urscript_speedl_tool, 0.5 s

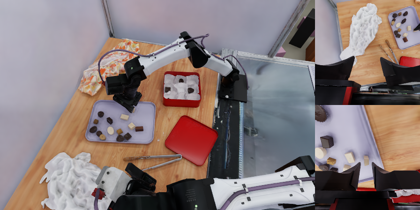R -128 781 510, -29 95 14, 44 0 90, 38. L -92 585 85, -70 64 30, 39 0 92, 86. Camera 817, -1 83 55, 100 1 0

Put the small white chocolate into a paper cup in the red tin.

speedl(in_tool([-0.004, 0.001, 0.005, -0.01, -0.01, 0.00]), a=5) # right
rq_move(145) # right
speedl(in_tool([0.000, 0.000, 0.000, 0.00, 0.00, 0.00]), a=5) # left
rq_move(0) # left
